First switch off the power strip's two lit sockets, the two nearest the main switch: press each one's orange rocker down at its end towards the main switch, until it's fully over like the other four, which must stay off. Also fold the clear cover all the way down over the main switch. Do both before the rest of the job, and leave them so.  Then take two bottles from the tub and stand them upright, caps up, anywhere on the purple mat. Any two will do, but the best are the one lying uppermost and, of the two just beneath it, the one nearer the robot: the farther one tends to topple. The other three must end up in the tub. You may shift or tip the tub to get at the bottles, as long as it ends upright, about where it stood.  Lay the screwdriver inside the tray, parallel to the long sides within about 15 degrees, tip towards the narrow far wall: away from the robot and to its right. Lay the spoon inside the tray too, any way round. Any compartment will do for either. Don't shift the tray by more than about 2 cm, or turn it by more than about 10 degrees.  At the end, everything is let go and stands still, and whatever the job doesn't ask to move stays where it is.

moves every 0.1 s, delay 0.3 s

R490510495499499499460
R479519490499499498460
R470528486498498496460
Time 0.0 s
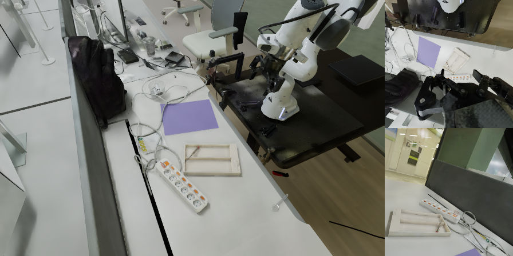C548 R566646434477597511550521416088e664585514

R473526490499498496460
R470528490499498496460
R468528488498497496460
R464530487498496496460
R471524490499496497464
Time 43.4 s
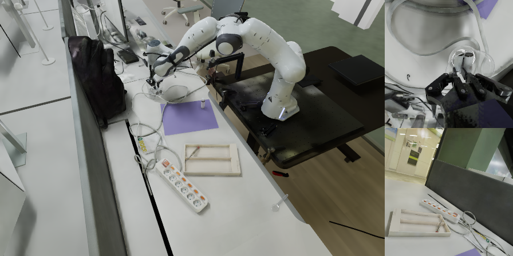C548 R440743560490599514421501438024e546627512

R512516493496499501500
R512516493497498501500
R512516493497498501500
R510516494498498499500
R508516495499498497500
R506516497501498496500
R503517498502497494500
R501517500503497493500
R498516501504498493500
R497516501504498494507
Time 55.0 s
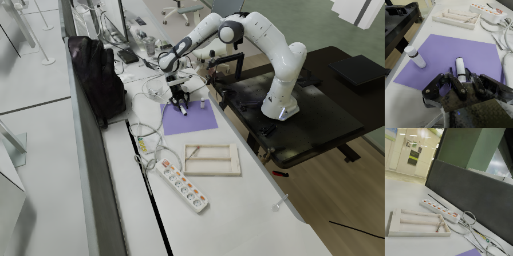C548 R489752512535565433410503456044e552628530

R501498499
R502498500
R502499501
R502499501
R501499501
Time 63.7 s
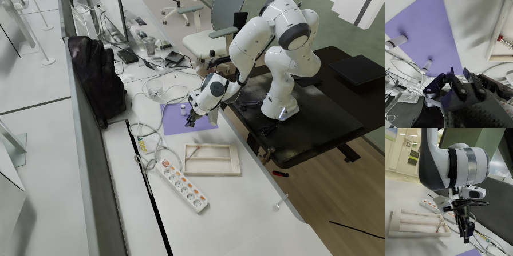C548 R495733466461589522488519403037e585588462

R512492476499473490500
R513493478500473490500
R514494480501473490500
R516495481502473490500
R516495482502473490500
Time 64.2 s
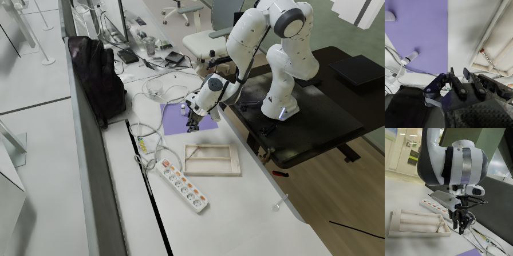C548 R496732454466594507523515404037e582585473

R516495482502473490500
R515496482503473489500
R513497481503473489500
R512499479502473490500
R512502478502474490500
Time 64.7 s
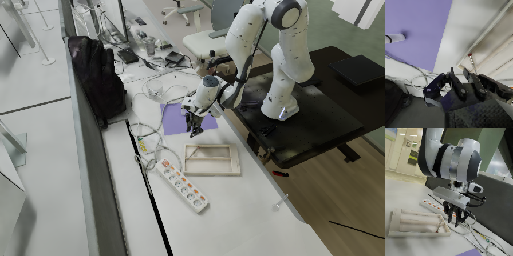C548 R499731445475597496555511417037e580584481

R512508478501475490500
R512514477501476489500
R511520480500482491500
R509524485500489493500
R508525489500493495500
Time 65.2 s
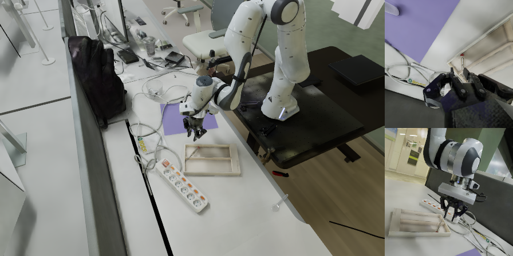C548 R502730436486599492579506439037e577585485

R508522492501495496500
R506518493501496497500
R505515494501496498500
R504514496501496498500
R504514497501496499500
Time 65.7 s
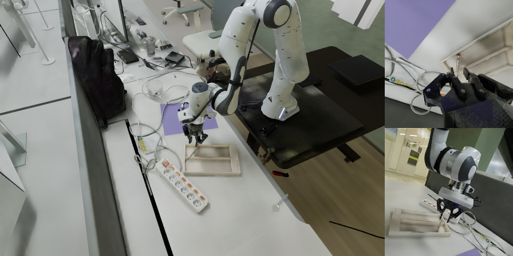C548 R504737432492599490584501445037e572589485

R504515497501497499500
R503512497501497499500
R503510498
R502507499
R502506500
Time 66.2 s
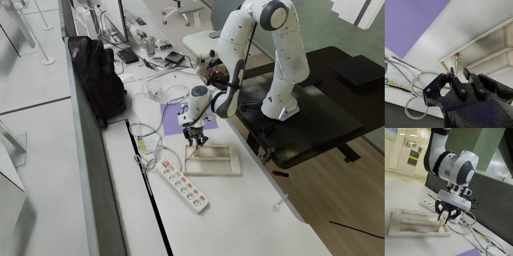C548 R504740430494599490585500447037e570591485

R502505500
R503505500
R502504500
R502503500
hold
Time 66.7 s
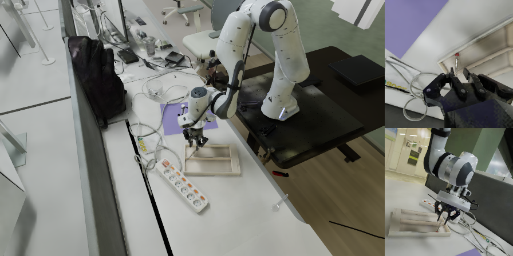C548 R504741430494599490585500447037e569592484

hold
hold
hold
hold
hold
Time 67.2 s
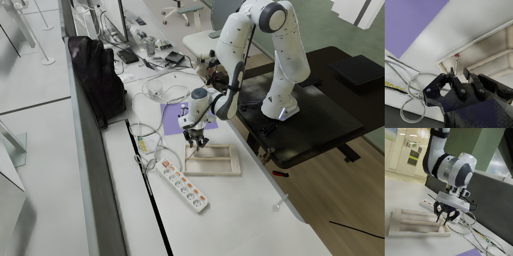C548 R505742430494599491586500449037e568593483

R500507501
R501514503
R501519502
R501521501500501500500
R500521500
R499520499
R499514498
R499508498
R499503498501502500462
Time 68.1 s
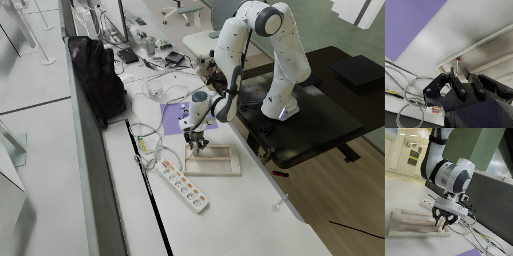C548 R505749431494599491586500449037e565596482

R499500499501502500462
R499499499501502500466
R500500500501502500475
R501500501501502500485
R501500501500501500486
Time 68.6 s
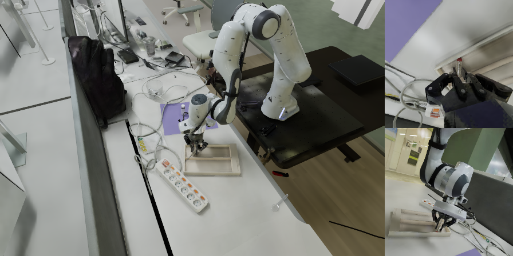C548 R505751431494599491586500449015e564598481

R501500501500500500486
hold
hold
hold
hold
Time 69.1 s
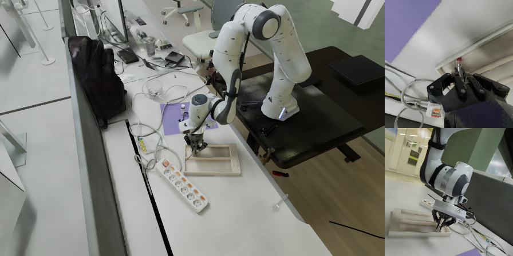C548 R505751431494599491585501448014e564597481

R502487501
R502473501
R503465501500503499490
R507460503501506498490
R514467504502512496490
R520475504502517495490
R525485504502522495490
R527491503503524494490
R527494503503526494490
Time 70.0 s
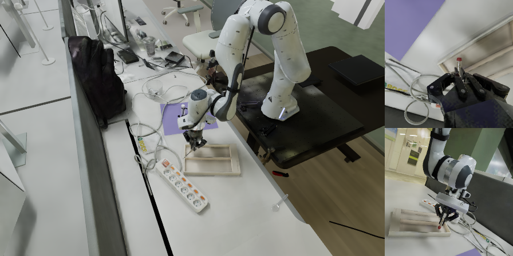C548 R504742430494600492580500440014e568593482

R525495503503526494490
R524495503503527494490
R524494504504527494490
R524494504504527495490
R524494504504527495490
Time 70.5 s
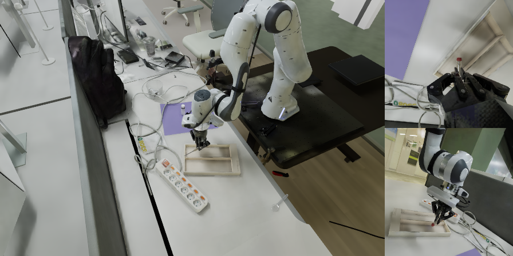C548 R512742430498600496558497418014e572590479

R524494503503527495490
R525494503503527494490
R524495504503526494490
R523496504503525494490
R520502503502521495490
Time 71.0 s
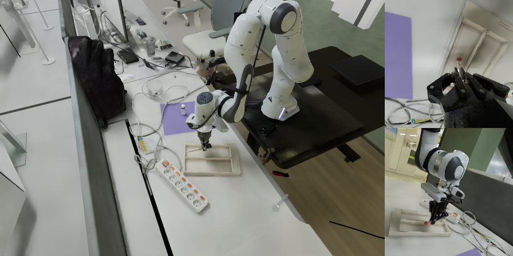C548 R519743431503600499527498404014e575589476

R518508503502518496490
R514512502501512497490
R510515501501507498490
R506515499500504498490
R503515498
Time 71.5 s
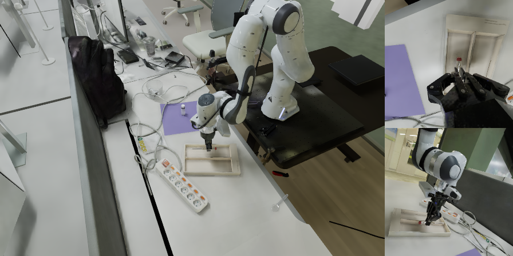C548 R524745432508600501502501400014e575589474

R500511497
R499510496
R498510495
R498510495
R498511495
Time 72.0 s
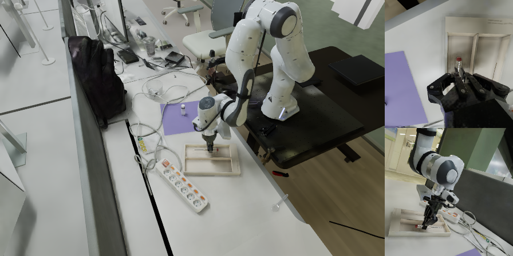C548 R526750433510599502499502400014e573591473

R498508495
R498506495
R498503495
R498502495
R498502495
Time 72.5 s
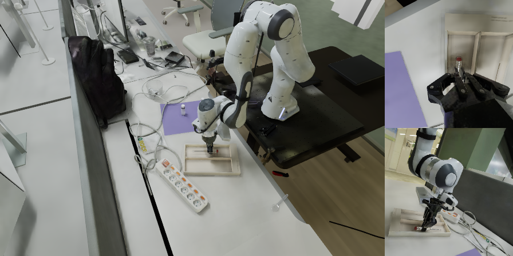C548 R526752433510599502499502400014e572593472

R499502496
R499502496
R500502497
R500502498
R500502499
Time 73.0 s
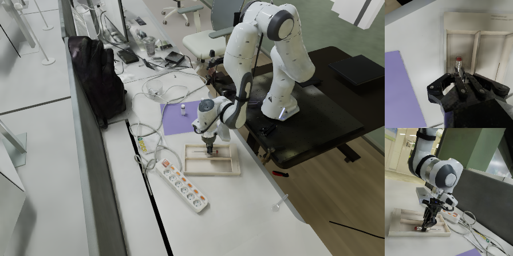C548 R526752432510600501499502400014e572593472

hold
hold
hold
hold
R500501500500500500516
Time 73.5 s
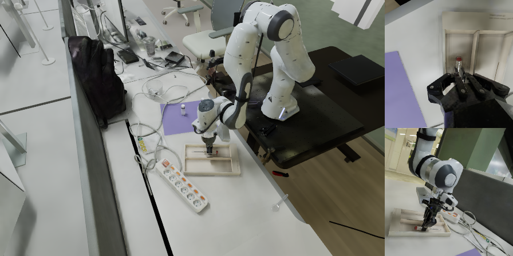C548 R526752432510600501498501400014e572593471

R500500500500500500516
R500494500500500500516
R501489499499499500507
R501471500
R501454500
R512448493500495500500
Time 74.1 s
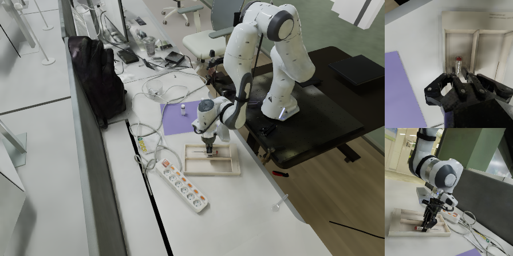C548 R525752432510600501497501400030e573592472

R525449489501492500500
R528461493501492500500
R536473491501491500500
R541483489502490499500
R544487484502489500500
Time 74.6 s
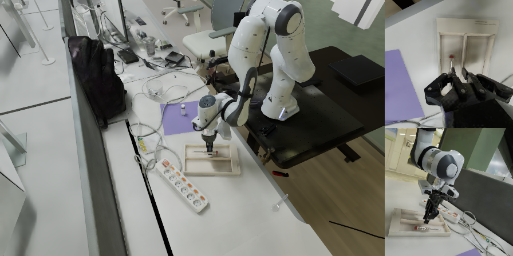C548 R526742425508600499501499400029e578588472

R534488490502492500500
R533488489501492501500
R532488487501492502500
R536488483501491503500
R528488489501493503500
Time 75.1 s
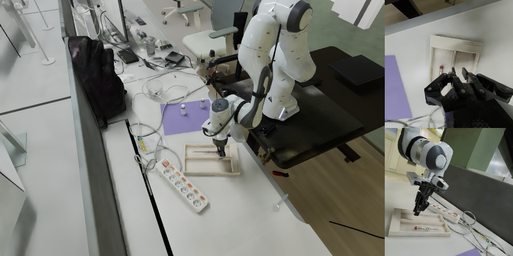C548 R539740417509600500512499401029e584585470

R529488488501492503500
R529488487501491503500
R533489483501490504500
R526489489501493504500
R528489487501493504500
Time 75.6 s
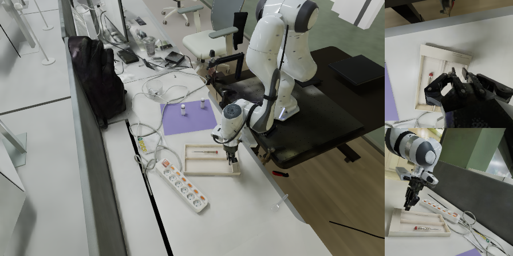C548 R550740408509600500523498403029e587585467

R529489486501492503500
R532489482501490504500
R524489488501493503500
R525490486500492504500
R525490483500492504500
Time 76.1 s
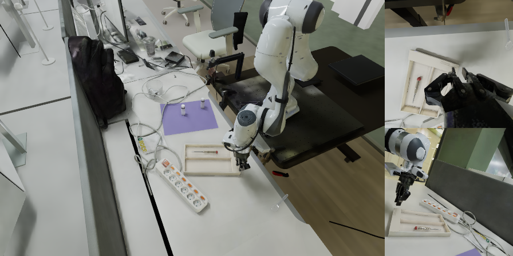C548 R562739399507600501533498406029e590585463

R529490478500490504500
R522491484500493503500
R523492482500493503500
R524493480501492503500
R528494476501490503500
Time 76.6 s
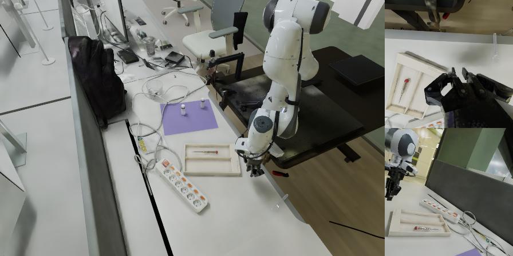C548 R574738390505600500543498410029e594585460

R522495482501493502500
R523496481502492502500
R523496480502492503500
R528496477502490503500
R521496484502493503500
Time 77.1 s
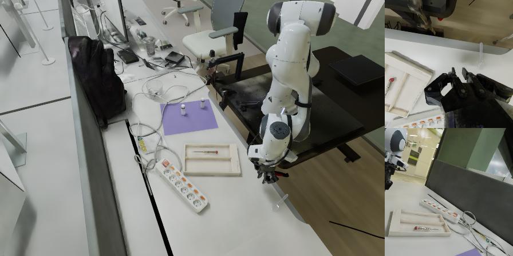C548 R584738381504600499552497414029e597586456

R522496483503493503500
R522497481503492503500
R524497478503491503500
R523503480503492503500
R518508484503494503500
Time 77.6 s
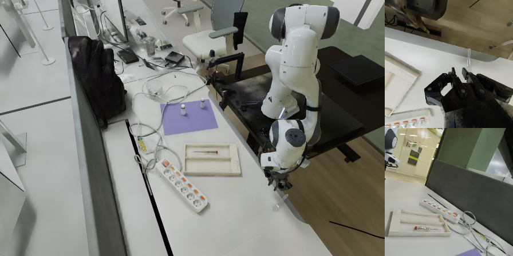C548 R595738372502600498560497420029e599588451

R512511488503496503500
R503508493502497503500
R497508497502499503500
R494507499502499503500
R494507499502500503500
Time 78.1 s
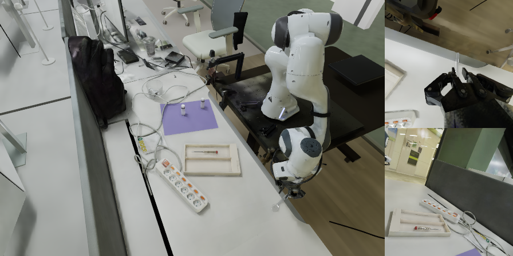C548 R605741365502600499567497425029e600592446

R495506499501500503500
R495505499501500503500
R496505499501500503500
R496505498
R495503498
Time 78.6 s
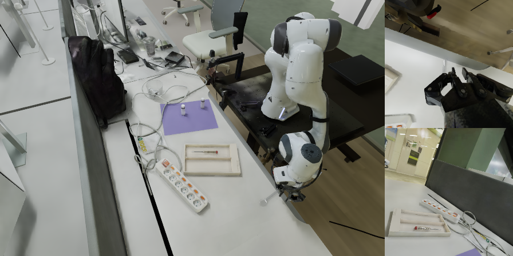C548 R605746364502600500567499426029e600595442

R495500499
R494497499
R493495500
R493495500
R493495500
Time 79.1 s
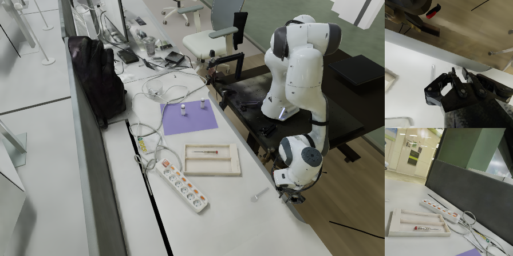C548 R606748364502600501567500425029e599597440

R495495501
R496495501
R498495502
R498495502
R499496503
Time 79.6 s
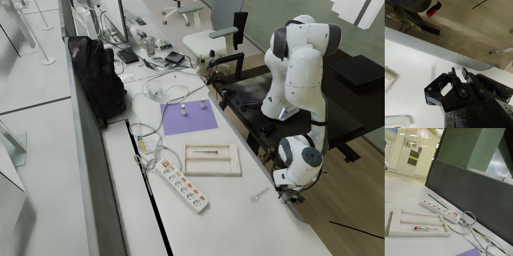C548 R605748363500600501567500426029e599597440

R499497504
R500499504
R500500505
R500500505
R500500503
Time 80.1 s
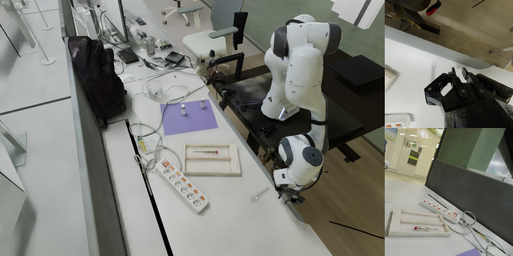C548 R604747363500600500567500425029e600597441

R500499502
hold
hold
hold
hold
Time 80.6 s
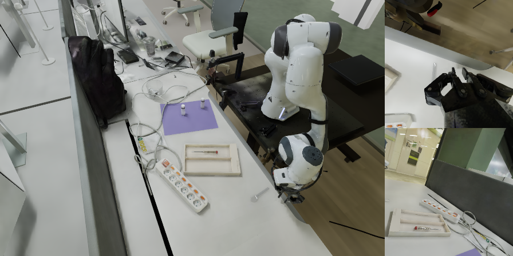C548 R604747364499600501567501426029e600596441

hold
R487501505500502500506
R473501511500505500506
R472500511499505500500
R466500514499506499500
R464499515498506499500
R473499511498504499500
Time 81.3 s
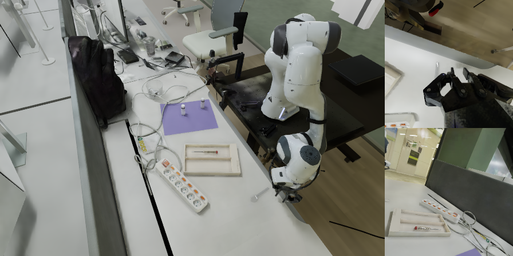C548 R599747366499600502564502423035e598596442

R473500510498504499500
R476501508497503498500
R478501506497502498500
R484505504497501498500
R490509501497500498500
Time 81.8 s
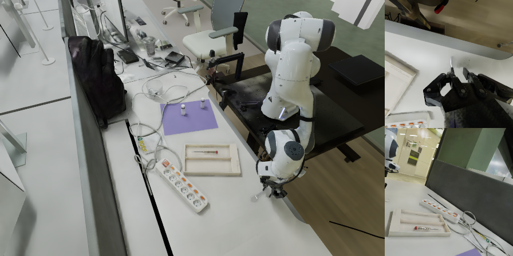C548 R587747372498600503557504418035e595595445

R497512498497499498500
R501514495497498498500
R502514494497498498500
R502515493497498498500
R502516493497498498500
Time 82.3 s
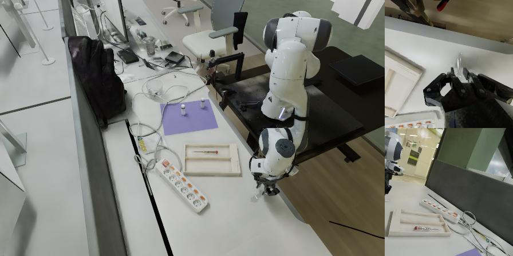C548 R582748375498600503554504416035e593595446

R501515492497498498500
R501516492497498499500
R501517491497498499500
R501516491497498499500
R501514490497498499500
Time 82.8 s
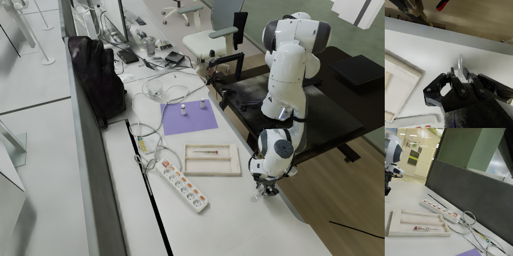C548 R583751375499600503554503416035e592596445

R500511490497498499500
R499510489497498499464
R499509489497498499464
R499509489497498499468
R499508491498498499478
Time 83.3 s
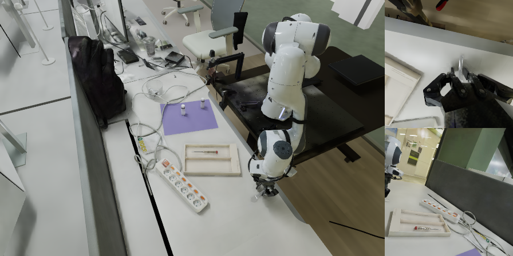C548 R583753376499600503554503416032e592597444

R499507494499498500488
R500507496500498500489
R501506499500499499489
R501506500500499499489
R501506501
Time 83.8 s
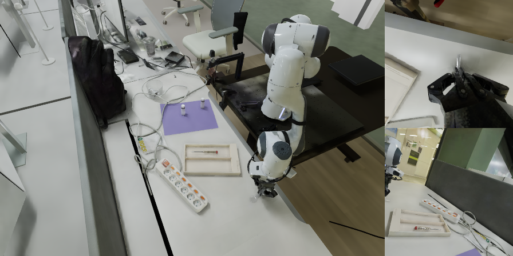C548 R582753373499600500556501417011e592598443

R501506501
R501506501
R501506501
R501506502
R501506502
R501506502
R501506502
R501506502
R501506502
R501506502
R501506502
R501498502
R501490502
R501473501
R501457501
R497443505501502499490
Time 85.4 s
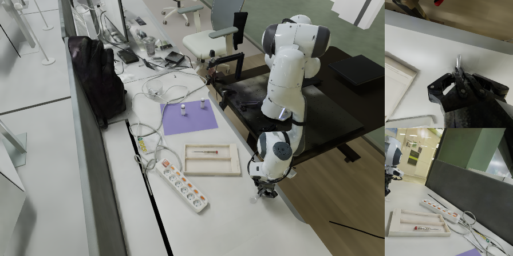C548 R582753373499600500557501418011e592597444

R492435512502503500490
R481447525503506500490
R472463536503509500490
R467479544503510500490
R477487538503508499490
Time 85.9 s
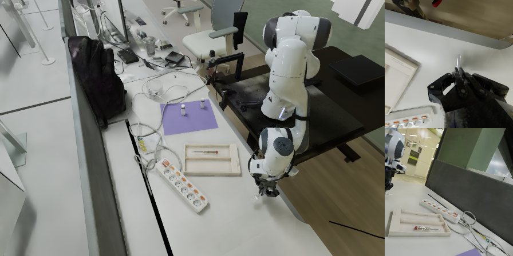C548 R579740369499600498555498416011e593593449

R477491536503508499490
R475491534502509499490
R470490536501511500490
R475489532501509500490
R474488532500509500490
